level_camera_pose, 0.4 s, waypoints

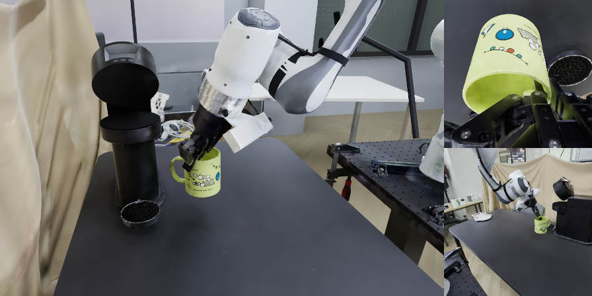R -70 308 624, -38 89 25, -55 0 -84, 9. Camera 460, 0 39 92, 100 0 0
R483577406462589525445500416009

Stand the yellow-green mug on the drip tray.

R460577388459588523450500413000
